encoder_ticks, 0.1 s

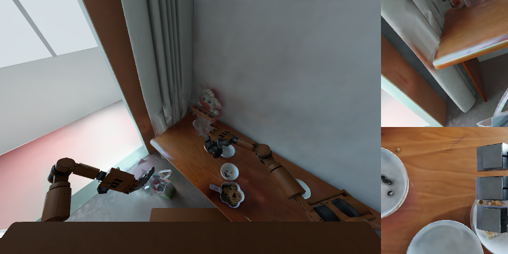R joints 126 -75 -117 -54 89 35 -59, 537 -158 139, -54 -3 -84, -83 18 53, 52, tips -134 -49 134, -150 -108 130, -129 -137 127, -105 -163 118. L joints -84 -76 -118 91 -59 -114 2, 447 395 112, 91 31 -26, 32 -95 -1, 121, tips -131 38 143, -216 178 107, -191 209 105, -162 233 93. Torso joints 556. Base. Camera 89 1 880, 68 0 -73, 0 -100 0
3487,1193,719,1436,3055,2447,1377,52,-134,-49,134,-150,-108,130,-129,-137,127,-105,-163,118,1089,1188,705,3079,1375,756,2073,121,-131,38,143,-216,178,107,-191,209,105,-162,233,93,556,0,0,2048

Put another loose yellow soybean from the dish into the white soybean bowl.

3502,1178,723,1472,3072,2439,1359,51,-133,-49,134,-150,-108,130,-129,-137,126,-105,-163,117,1089,1188,705,3079,1375,756,2073,121,-132,37,143,-216,177,107,-191,208,105,-161,233,93,556,0,0,2048
